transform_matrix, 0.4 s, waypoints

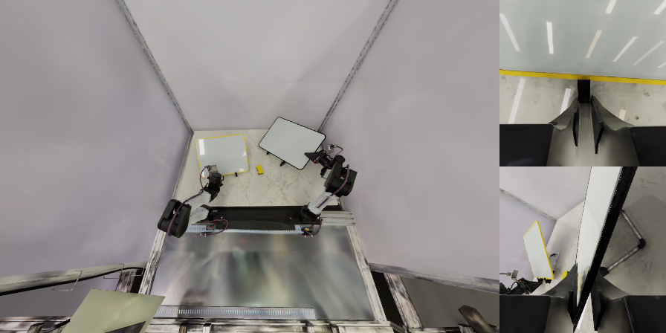R 399 -361 145, 83 56 -2, 32 -51 -80, 13. L 260 280 20, 78 21 -58, 25 -97 0, 14. Camera -165 16 949, 50 2 -86, 1 -100 -2
right matrix: 0.457 0.325 0.828 0.399 -0.651 -0.512 0.560 -0.361 0.606 -0.795 -0.023 0.145; gripper: 0.013
left matrix: 0.566 0.252 0.785 0.260 0.143 -0.968 0.208 0.280 0.812 -0.005 -0.584 0.020; gripper: 0.014

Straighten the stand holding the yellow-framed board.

right matrix: 0.394 0.271 0.878 0.393 -0.654 -0.588 0.475 -0.368 0.645 -0.762 -0.055 0.116; gripper: 0.004
left matrix: 0.453 0.507 0.733 0.271 0.328 -0.859 0.392 0.263 0.829 0.063 -0.556 0.028; gripper: 0.000
